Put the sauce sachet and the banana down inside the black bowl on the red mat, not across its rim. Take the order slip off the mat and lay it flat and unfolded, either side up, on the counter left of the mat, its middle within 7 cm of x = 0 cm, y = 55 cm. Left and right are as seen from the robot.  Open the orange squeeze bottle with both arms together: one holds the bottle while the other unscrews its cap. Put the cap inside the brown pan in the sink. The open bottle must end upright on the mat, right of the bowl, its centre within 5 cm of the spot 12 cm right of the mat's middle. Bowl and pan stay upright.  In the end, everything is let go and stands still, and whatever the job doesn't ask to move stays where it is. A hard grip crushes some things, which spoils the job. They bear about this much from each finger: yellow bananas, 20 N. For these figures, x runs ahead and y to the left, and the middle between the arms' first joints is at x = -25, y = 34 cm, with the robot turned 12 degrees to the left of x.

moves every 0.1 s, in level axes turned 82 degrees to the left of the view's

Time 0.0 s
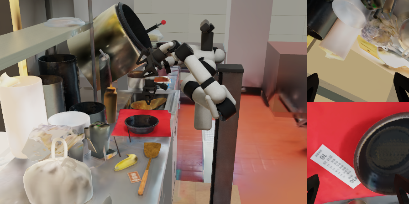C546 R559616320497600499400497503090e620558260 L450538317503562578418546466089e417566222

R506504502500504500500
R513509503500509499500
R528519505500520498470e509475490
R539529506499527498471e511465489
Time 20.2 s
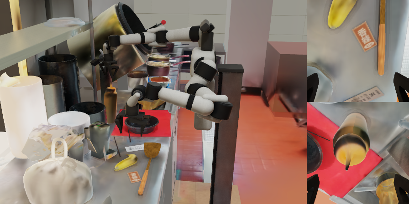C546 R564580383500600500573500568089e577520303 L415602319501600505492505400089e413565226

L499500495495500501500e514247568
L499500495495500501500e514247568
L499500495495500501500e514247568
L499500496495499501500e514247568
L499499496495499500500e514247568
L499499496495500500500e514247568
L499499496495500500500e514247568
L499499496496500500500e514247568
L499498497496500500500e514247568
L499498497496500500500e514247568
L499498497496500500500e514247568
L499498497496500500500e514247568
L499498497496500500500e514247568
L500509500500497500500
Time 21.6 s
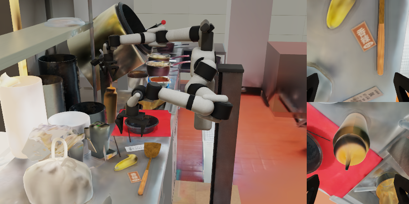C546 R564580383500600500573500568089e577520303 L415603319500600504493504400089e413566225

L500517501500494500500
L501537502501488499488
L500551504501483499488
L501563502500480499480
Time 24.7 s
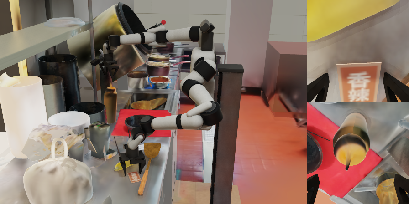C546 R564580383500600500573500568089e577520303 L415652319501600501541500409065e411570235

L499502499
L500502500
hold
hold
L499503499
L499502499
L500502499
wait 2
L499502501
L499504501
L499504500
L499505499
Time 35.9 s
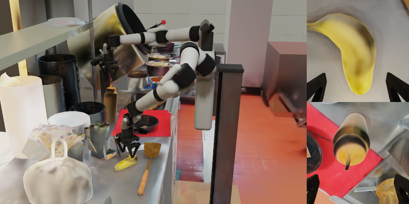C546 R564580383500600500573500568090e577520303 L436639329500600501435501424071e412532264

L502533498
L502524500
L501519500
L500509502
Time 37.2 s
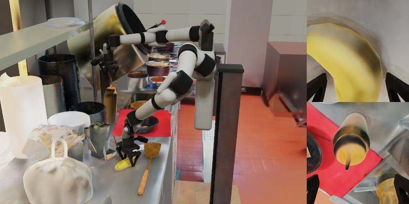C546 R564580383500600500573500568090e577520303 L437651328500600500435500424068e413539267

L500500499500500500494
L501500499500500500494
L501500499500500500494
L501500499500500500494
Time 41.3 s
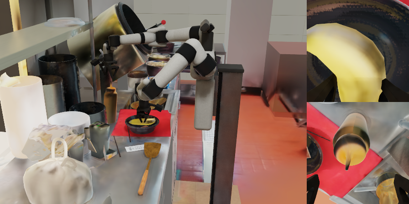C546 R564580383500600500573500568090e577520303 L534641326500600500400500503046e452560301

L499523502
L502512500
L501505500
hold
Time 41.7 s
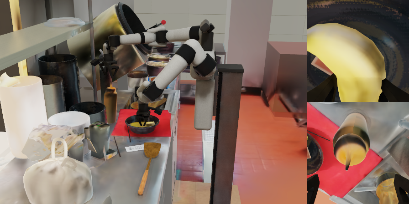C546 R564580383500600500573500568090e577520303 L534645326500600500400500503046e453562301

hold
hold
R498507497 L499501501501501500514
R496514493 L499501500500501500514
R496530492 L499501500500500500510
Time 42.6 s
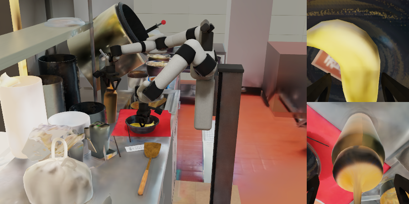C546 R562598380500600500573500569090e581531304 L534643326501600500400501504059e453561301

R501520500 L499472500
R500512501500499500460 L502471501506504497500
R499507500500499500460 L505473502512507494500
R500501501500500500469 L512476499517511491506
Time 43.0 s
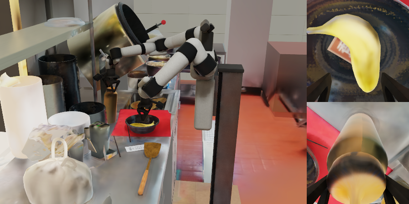C546 R562602380500600500573500569060e581533304 L537633325507599510401506512060e449556300

R500500501500500500486 L515479495518512490506
R500500501500500500486 L520479493519513489509
R499501500500500500486 L522480494519513489507
R499493500 L523482493519513489510
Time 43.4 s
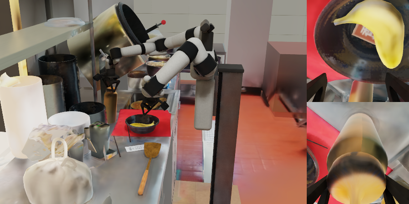C546 R562602380500600500573500569060e581532304 L545625323526591533407514533071e445554299

R500484500e496482499 L524483492519513489507
R505473491e507474492 L525484491519513489510
R511458487 L526485490518513489507
R523465468503501499490 L527485489518513489510
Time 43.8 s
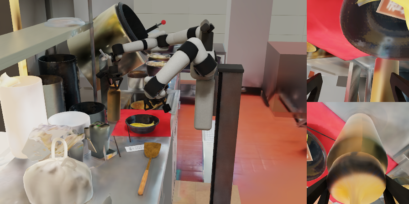C546 R563595373499600498571502570060e586527300 L554620320545574550417515553082e445555298

R537477452503502499490 L528485489519513489507
R545492440501503499490 L529486487518513488506
R547497438501503499490 L529488488518513488500
R544495439501503499490 L527490490518513489500
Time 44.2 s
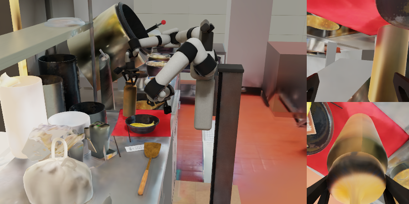C546 R575593349498600497571503570060e607524282 L565615316565551556430510571088e449558298

R543493441502502498490e535477438 L528489489518513489500
R543497442502502498490e523468436 L525490490516512490500e521496509
R540499443502502499490 L522492490514511491500e524491511
R528510463502502498490 L516491495511508495500
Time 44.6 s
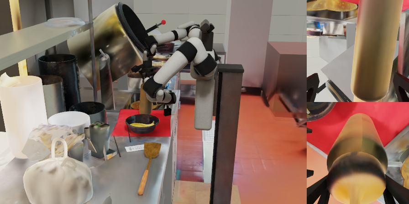C546 R587594328498600498571503570060e616516261 L573613311578533553443504582088e455558300

R521522480501502497490 L512491499507504496500
R508521495 L506495499504502498500
R502512499 L502498501e513484508
R502503503 Le512483507
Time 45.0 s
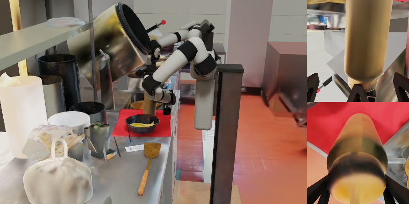C546 R592601323500600499572501569060e617516257 L576611310582526551447500585088e459556302

R501502502 L501497503
L501497505
L499500503
R502500501
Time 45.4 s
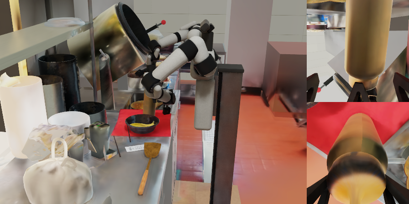C546 R592601323500600499572501569060e617516257 L576610311582525552447499585088e460554303

R502500501
hold
hold
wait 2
L506502508
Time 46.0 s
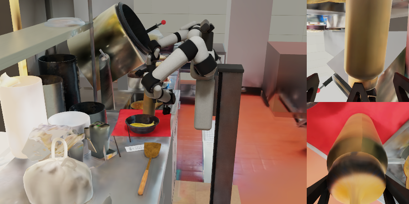C546 R592601323500600499572501569060e617516257 L576611311581526552446499584088e461554303

L511505516
L521506522
L527508521e532498506
L530509518e537497506
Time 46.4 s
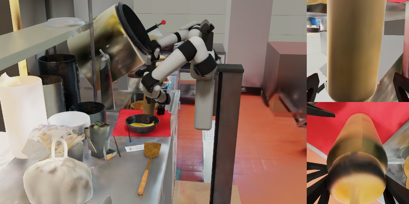C546 R592601323500600499572500569060e617516257 L583615321580527554444499583088e468556304

L532504514
L528503510
L524504508
L514504501499501499475e517499500
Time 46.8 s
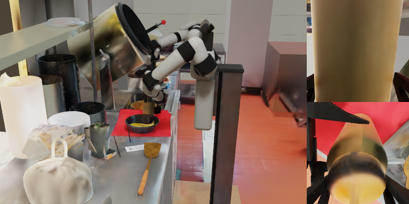C546 R592601323500600499572500569060e617516257 L592617327580526554445499583084e477557305

L506501498499501499475e510495501
L503499495500502500486
L503499495500502500490
L503499495500502500490
L503499495500502500490
L503499496
L502499496
L502499496
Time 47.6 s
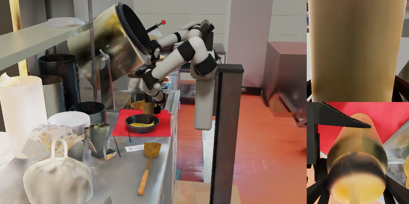C546 R592601323500600499572500569060e617516257 L593617328580526554444500583075e479556305

L502499496
L502499497
L502499497
L502499497
L502499497
L502499497
L501499498
L501499498
L501499498
L501500498
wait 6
R500500500500492500490
R500500500500484500490
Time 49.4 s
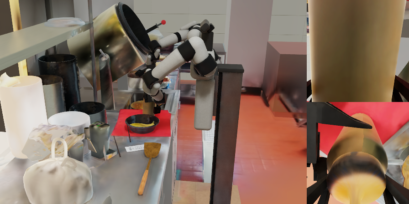C546 R592601323500600499567501574060e617515256 L593617328580526553445500583075e479556305

R500500501501467500490
R500500500501454501490
R501499501501445500490
R500499500500443500490
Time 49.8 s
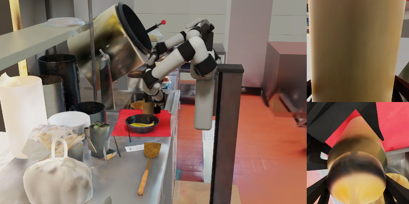C546 R592601324500600501507499600060e617510248 L593617328580526553445500583074e479556305

R499498500500443500490
R498497500499444500490
R498497499499444500490
R497498500499443500490
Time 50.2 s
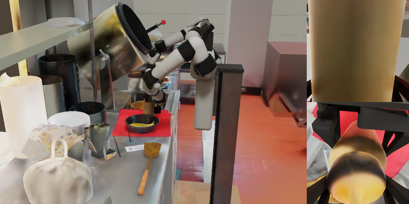C546 R593600324500600501439499579060e616509247 L593617327581526553445500584074e479556305

R496499501499444501490
R496498502500444501490 L498500502
R496498502500452501490 L498500502
R496499502499460500490 L498500502
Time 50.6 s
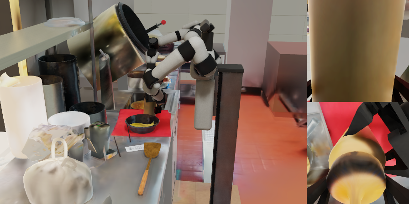C546 R592599323499600500400499506060e618516255 L593617326581526552446500584074e479556305

R497496503500479500490 L498500504
R497495503501495500490 L498500503
R499491502 L498500503
R498488502 L498501503
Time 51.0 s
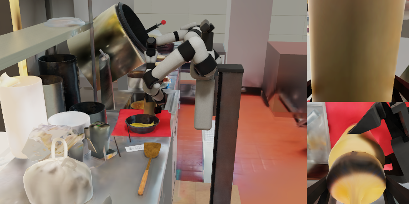C546 R592598323499600500400499494060e619518257 L593617326581526552446500584074e479556305

R499490502 L499500503
R499495502 L499501503
R498497502 L499501503
R498497502 L499501503
R498497502 L499501502
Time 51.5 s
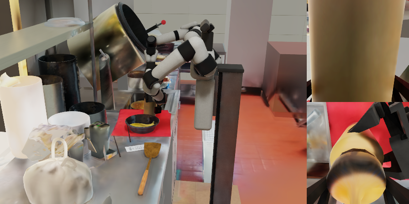C546 R592597324499600500400499494060e619517257 L593617326581526552446500584074e479556305

R499497502 L499501502
R499498502
R499498502
hold
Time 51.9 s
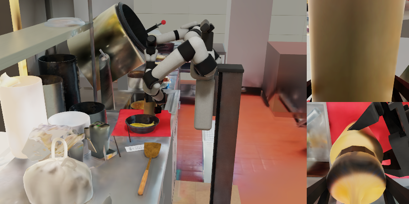C546 R592596324499600501400500494060e619517257 L593617326581526552446500584074e479556305

hold
hold
hold
R500492499500501500490 L500500501500500500516
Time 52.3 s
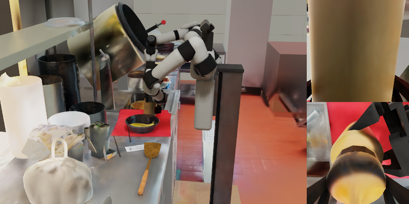C546 R592596324500600501400500494060e619517257 L593617326581526552446500584074e479556305

R500484499500502501490 L500500501500500500516
R515481492503512502490 L499501501500500500513
R532484484505521502490
R550496476507529501490 Le507492501
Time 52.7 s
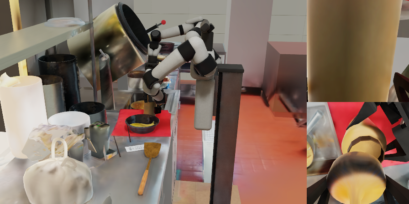C546 R598589323496600508401495515060e616508248 L593617326581526552446500584089e479556305

R554511472507532502490 Le508491501
R557520473507533503490 L496497496
R555523478508532503490 L490494495
R555529484508533503490 L480493487
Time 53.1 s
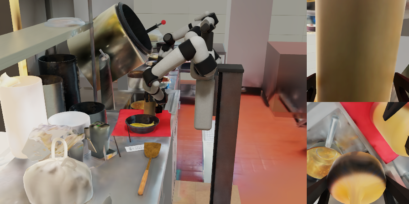C546 R620596315498597522418486555060e612500237 L591615324582525552446501584089e479553305

R554533487507533504490 L471493484
R550536496507532505490 L467493481
R548539501507532505490 L468490482
R541542511508531505490 L468486483
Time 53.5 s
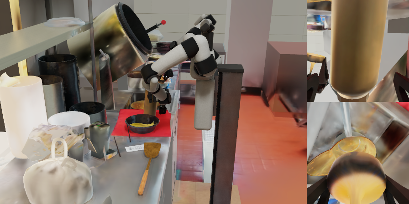C546 R642608316507594533453474584060e614505241 L580611316582526552446501584089e471546306

R538544514508531505490 L468482483
R534545521508531506490 L475484489
R531546525508531506490 L482489493
R527546531508531505490 L490496497
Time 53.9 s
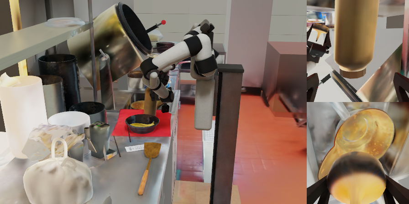C546 R658625324517591538497462592060e619519251 L572606312582526552446500584089e466540305

R525542538509531505490 L495500497
R522543539509531505490 L497501499
R520546536508531505490 L497501499
R514549537507531506490 L497501499
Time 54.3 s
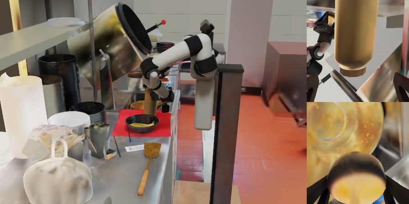C546 R671638341532586540539450577060e619540264 L572606312582525552446500584089e465539305

R512550537508531506490 L497502498
R503552526506523506490 L498501499
R495555513503515505490
R491552501500506503490e471549522
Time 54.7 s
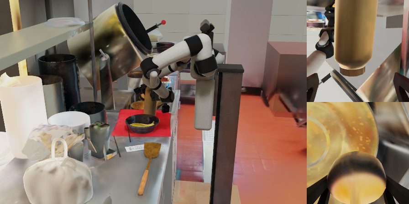C546 R677654350540584536563446556060e610562277 L571606312581525552446500584089e465539305

R487548499e472545515
R485540496
R484536491498500502490
R485529492
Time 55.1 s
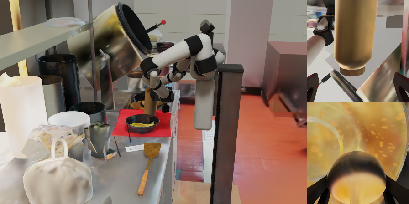C546 R675666348540585535564447556060e602575279 L571606312582525552446500584089e465539305

R487522496
R490514499
R493507501
R495504502
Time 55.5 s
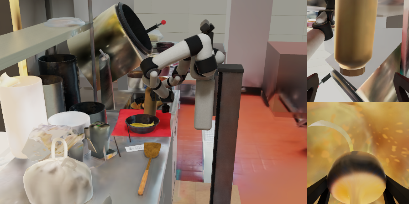C546 R673670348539585535564447556060e599580279 L571606312582526552446500584089e465539305

R497502501
R497503500
R498502499
hold
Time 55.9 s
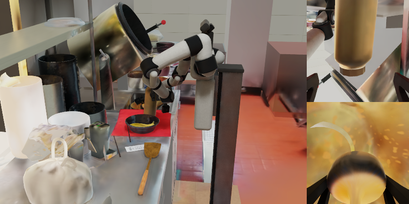C546 R672670348538585535564448556060e599580279 L571606312582525552446500584089e465539305

hold
R503498499
R503498500
hold
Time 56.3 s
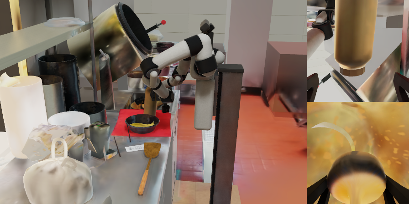C546 R672670348538585535564448557060e599580279 L571606312582525552446500584089e465539305

hold
R497502501
R497502501
hold
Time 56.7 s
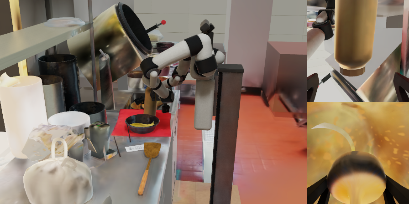C546 R672670348539585535564448557060e599580279 L571606312582526552446500584089e465539305

hold
hold
hold
hold
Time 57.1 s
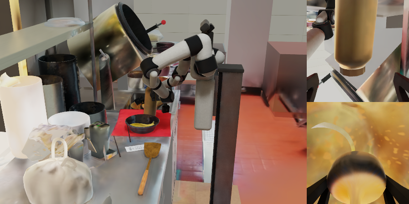C546 R672670348539585535564448557060e599581279 L571606312582526552446500584089e465539305

R500500500500500500514
R500500500500500500506
hold
hold
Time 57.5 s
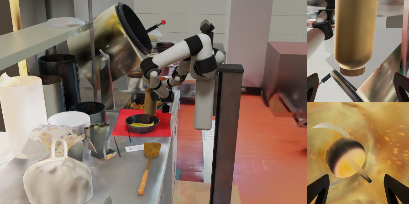C546 R672670348539585535564448557065e599581279 L571606312582526552446500584089e465539305

hold
hold
hold
R503493501
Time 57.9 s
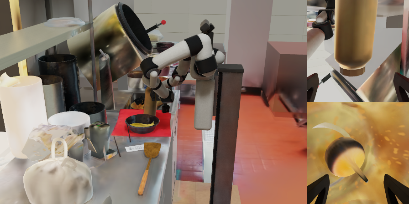C546 R672671348538586535564448557065e600580279 L571606312582526552446500584089e465539305

R505487503
R511477503
R519467504501501497500e524485480
R517454501501502497500e537482458
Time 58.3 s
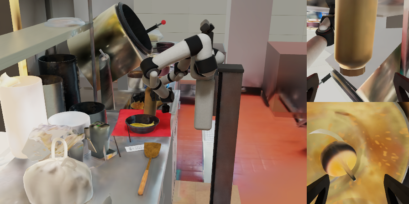C546 R672662352537585537564448556065e606572275 L571606312582526552446500584089e465539305

R508451494
R498456474497500498500
R492455466498500497500
R492469465497500498500
